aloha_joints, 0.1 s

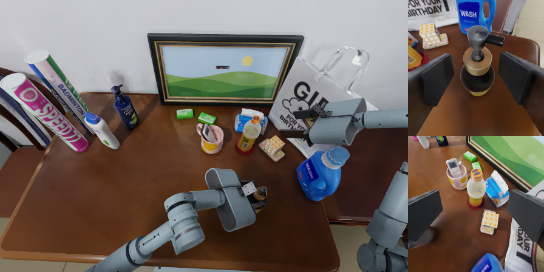R joints 151 -80 -74 -99 44 108 -46, 637 -283 281, 45 55 -70, 77 -63 -1, 88. L joints -115 -105 157 -107 4 70 7, 443 -166 178, 26 -71 -65, -94 -34 0, 59. Base. Head 0 57. Camera 263 0 784, 54 0 -84, 1 -100 1
[-2.014, -1.833, 2.734, -1.863, 0.069, 1.218, 0.125, 0.67, 2.630, -1.389, -1.284, -1.734, 0.774, 1.881, -0.804, 1.00, 0.000, 0.000, 0.000, 0.001, 1.001]

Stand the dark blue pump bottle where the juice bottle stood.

[-2.005, -1.800, 2.744, -1.970, 0.070, 1.289, 0.120, 1.00, 2.630, -1.389, -1.284, -1.734, 0.774, 1.881, -0.804, 1.00, 0.000, 0.000, 0.000, 0.000, 1.000]
